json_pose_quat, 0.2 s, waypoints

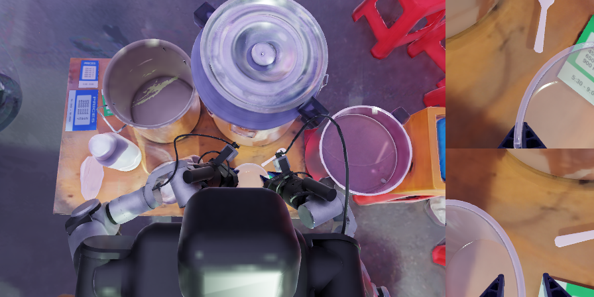R 229 -153 85, 44 45 -77, 41 -87 -28, 31. L 243 -57 81, 23 -60 -77, -67 -67 32, 3. Camera 126 -6 1151, 18 0 -98, 0 -100 0
{"right": {"position": [0.229, -0.153, 0.085], "rotation": [0.198, -0.928, -0.161, -0.274], "gripper": 0.031}, "left": {"position": [0.243, -0.057, 0.081], "rotation": [0.259, 0.887, -0.312, 0.222], "gripper": 0.003}}

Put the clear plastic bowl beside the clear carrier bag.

{"right": {"position": [0.219, -0.163, 0.120], "rotation": [0.197, -0.928, -0.163, -0.271], "gripper": 0.032}, "left": {"position": [0.243, -0.056, 0.081], "rotation": [0.258, 0.886, -0.314, 0.225], "gripper": 0.000}}
